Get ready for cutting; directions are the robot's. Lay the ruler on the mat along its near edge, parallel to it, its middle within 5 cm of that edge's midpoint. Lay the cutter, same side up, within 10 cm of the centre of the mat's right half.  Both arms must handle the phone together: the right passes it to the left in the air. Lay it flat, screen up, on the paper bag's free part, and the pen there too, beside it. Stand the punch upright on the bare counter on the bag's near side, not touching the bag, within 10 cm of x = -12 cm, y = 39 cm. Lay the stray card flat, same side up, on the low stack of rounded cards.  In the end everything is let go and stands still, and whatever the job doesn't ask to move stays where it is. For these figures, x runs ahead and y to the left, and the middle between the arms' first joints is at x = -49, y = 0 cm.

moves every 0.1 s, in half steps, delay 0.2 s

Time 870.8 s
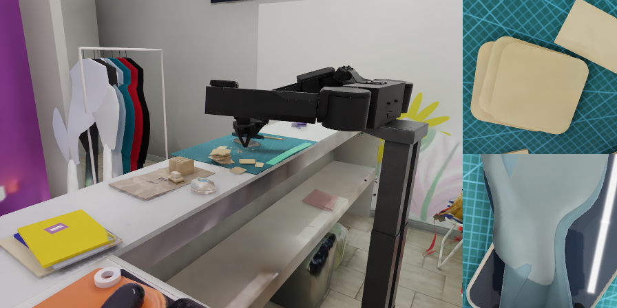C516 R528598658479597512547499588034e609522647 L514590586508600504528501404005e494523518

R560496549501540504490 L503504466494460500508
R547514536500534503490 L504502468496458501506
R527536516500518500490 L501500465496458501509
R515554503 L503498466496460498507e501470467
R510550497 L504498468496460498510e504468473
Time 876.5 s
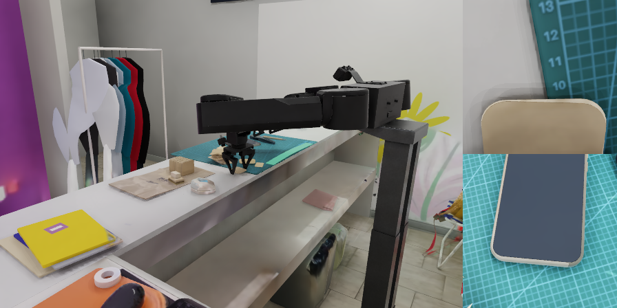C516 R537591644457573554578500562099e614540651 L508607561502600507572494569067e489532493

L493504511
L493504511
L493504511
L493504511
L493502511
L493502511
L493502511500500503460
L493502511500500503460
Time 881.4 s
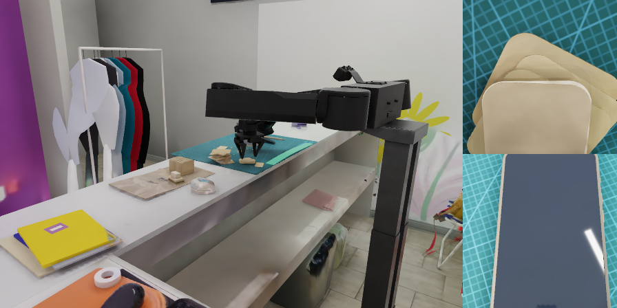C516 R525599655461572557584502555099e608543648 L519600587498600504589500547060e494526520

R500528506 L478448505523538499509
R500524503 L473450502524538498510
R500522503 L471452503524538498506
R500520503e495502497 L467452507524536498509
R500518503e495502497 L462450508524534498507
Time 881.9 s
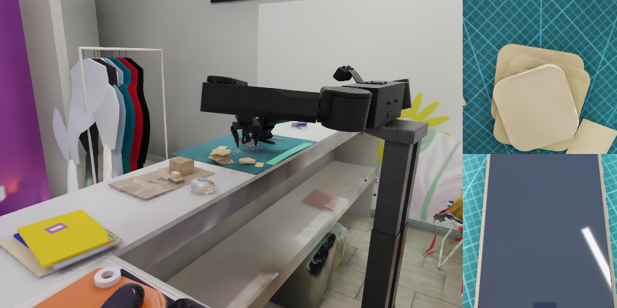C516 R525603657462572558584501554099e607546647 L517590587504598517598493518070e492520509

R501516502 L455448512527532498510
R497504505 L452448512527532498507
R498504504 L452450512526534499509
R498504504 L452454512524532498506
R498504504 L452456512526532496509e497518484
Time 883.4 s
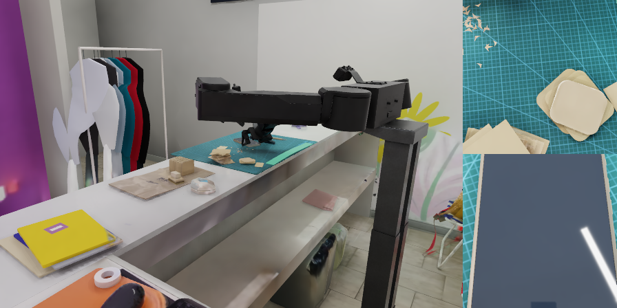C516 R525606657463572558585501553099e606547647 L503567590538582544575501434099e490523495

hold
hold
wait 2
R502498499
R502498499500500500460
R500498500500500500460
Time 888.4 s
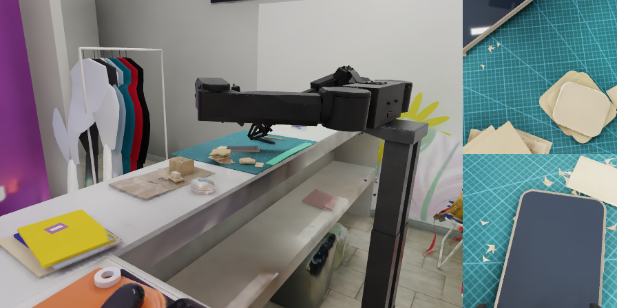C516 R521593632426567492488499599053e624526653 L503567590538581544575501434099e490523496

R488532489495514507531
R490532488495514507521
R493536485495506504511
R494540481
R495532488
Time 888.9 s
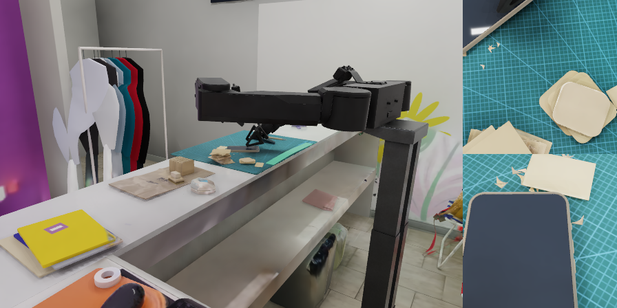C516 R518600635421562504504499600098e621533653 L503567590538581544575501434099e490523496

R496528498
R497520497
R499518493
R498514491
R499516493
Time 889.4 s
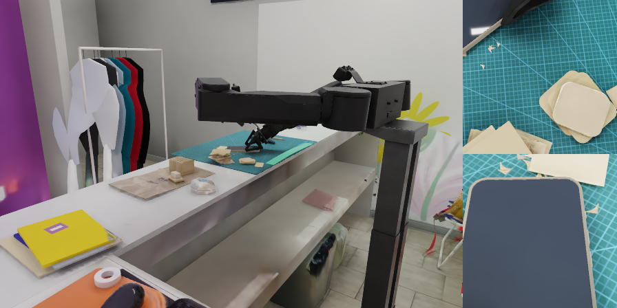C516 R518604634421561503504500600098e619537652 L503567590538581544575501434099e490523496

R498514491
R499512493
R499510493
R499510493
R499510493
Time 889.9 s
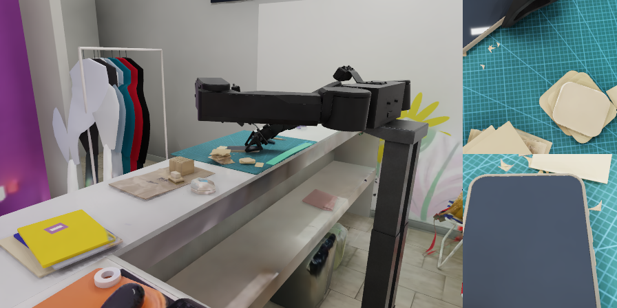C516 R517605634421561503504500600098e619537652 L503567590538581544575501434099e490523496

R499510493
R500506494
R500504497
R500504497
R500504497
R500502497
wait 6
R499504493
R501504489
R501506489
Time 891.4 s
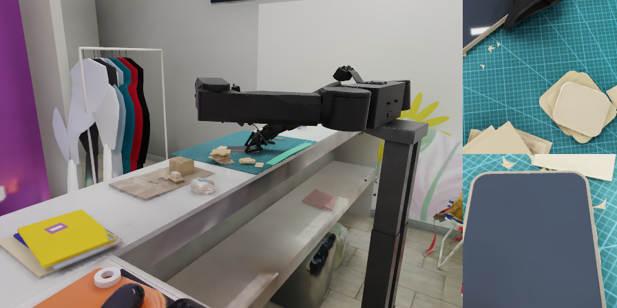C516 R517606634421561503504500600098e619538652 L503567590538581544575501434099e490523496

R502508490
R502506490499498498460
R503506492499498498460
R503506492499498498460
R505506493499498498460
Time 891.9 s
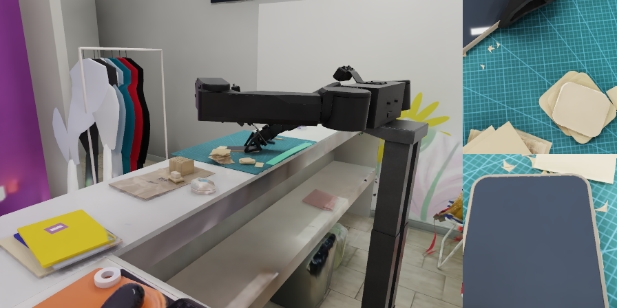C516 R517606633420561503504500600079e618538652 L503567590538581544575501434099e490523496

R506506495499500498460
R505506496499500498460
R505506493
R503506495
R505506496
R503506495
R503506495
R503506495
R503504495
R503506495
R503504495
R503506495
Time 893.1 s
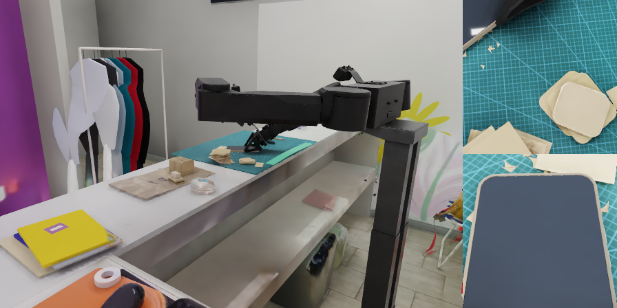C516 R517606633420560503504500600073e618538652 L503567590538581544575501434099e490523496

R503504495
R505506496
R505504496
R503490495
R503474495
R503452497
R498434504
R494416505502498506490
R489400509505500509490
R487402506505482512490
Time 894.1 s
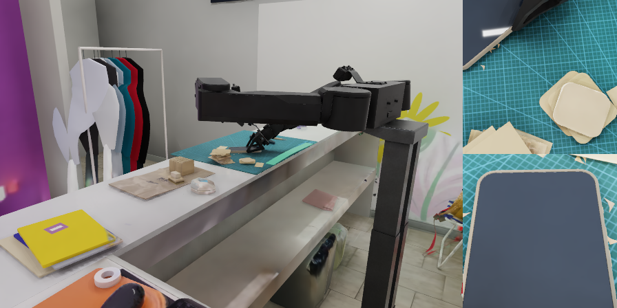C516 R519605628424565499501503600073e618536652 L503567590538581544575501434099e490523496

R485410495502464514490
R485424507506464513490
R484434524508468512490
R482434518506468513490e508476501
R480436514506468513490e500478497
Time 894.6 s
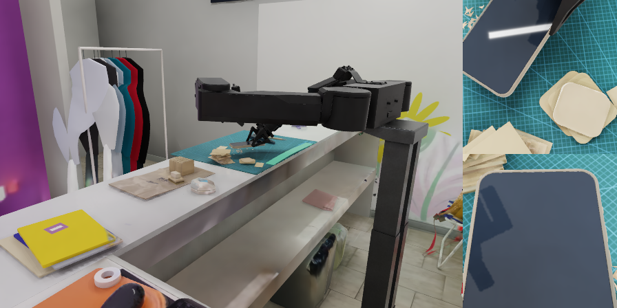C516 R521595616428564472469506595073e620530652 L503567590538581544575501434099e490523496

R477436504503466513490
R473436499506464513490
R466432497505466515490 L506512508515500487500
R467430502505470515490 L513524515531500471500
R467440520506490513490 L512540511530498467500
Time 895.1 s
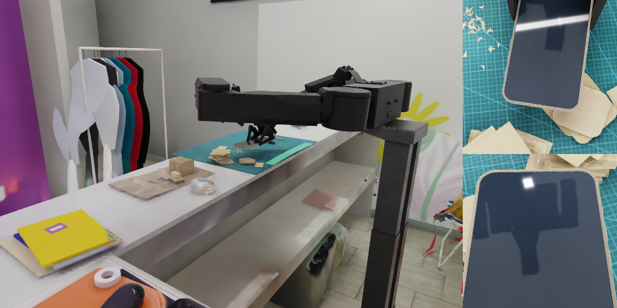C516 R524592608445563445434507575073e618529651 L503567591539579546575502434099e490525495

R465448533506506513490 L502540509526496472500
R473450531503506513490 L510534518515496487500
R475450529503506513490 L519540528
R475452529505506512490 L530534529
R477452528503506510490 L536528530
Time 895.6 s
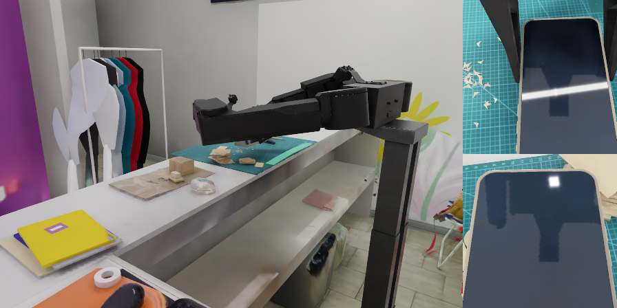C516 R523590606451562439425506566073e613527650 L507576596552560561576501435099e489540494

R483462523502504509490 L524520519
R490480513502502506490 L516512513
R498494504 L511506509
L511504507
R500496500 L508504503
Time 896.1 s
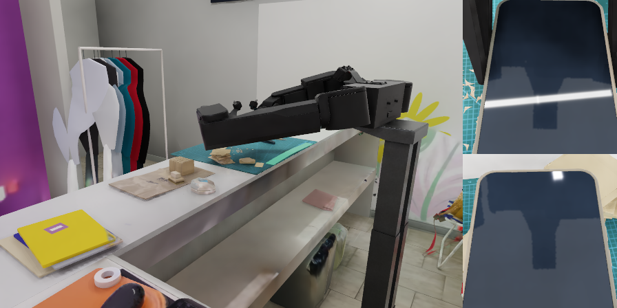C516 R520584609447560441427501568073e613525650 L512583602552559561576500435099e490544499

R498496501 L508504503
L507500502
L507498502
L504498502
L504498502
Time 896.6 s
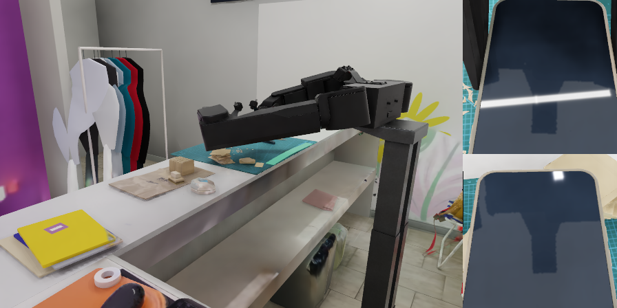C516 R520584609447561441426501568073e613525649 L512584602552559561576500435099e490545500

L504498499
L504498499
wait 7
L500502497500504500500
L505506496
L500506500
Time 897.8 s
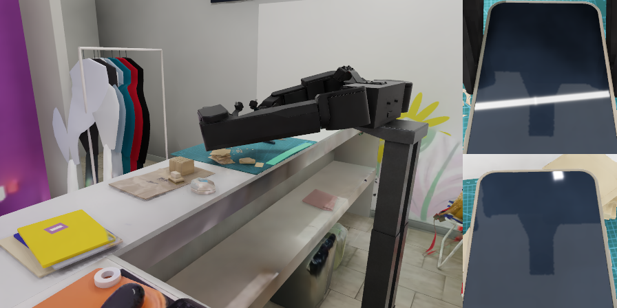C516 R520584609446560441427501568073e613525649 L513584602553559561575501434099e490545500

hold
L499500498500502500460
L500498500500502500460
L497498503500500500460
L498498501500502500460
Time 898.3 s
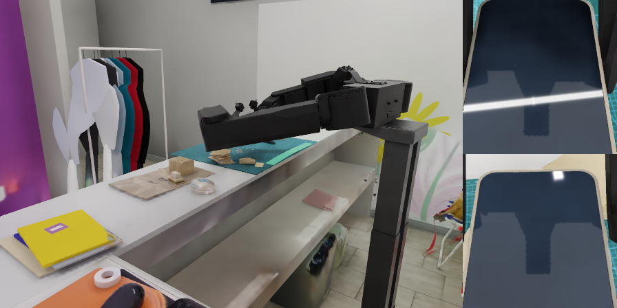C516 R520584609446560441426501568073e613525649 L514584602554559560574501433079e490545500

L500498500500502500460
L500498500500500500460
hold
hold
hold
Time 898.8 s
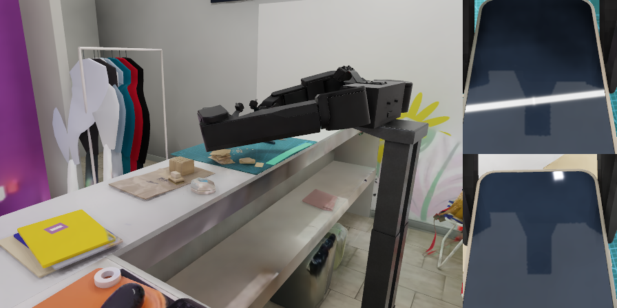C516 R520584609446560441426501568073e613525649 L514584602554559560574501433072e490545500

hold
R500500500499500498528
R500498500500500500528
R501498502500502500524
R503504497499500498506
R522500513 L482488482
R536492530 L466478463
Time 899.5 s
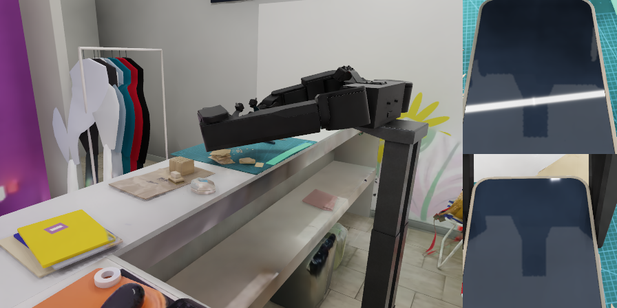C516 R519583609445560442427500568098e615524650 L514584602554559560574501433072e490545499

R552486561500512497500 L435468437502492499490
R562482573500520497500 L411460421501486502490
R571494571500532497490 L402466413503468503490
R571512565499542493490 L403478417503450503490
R578522549498542491487 L419490406503452500490
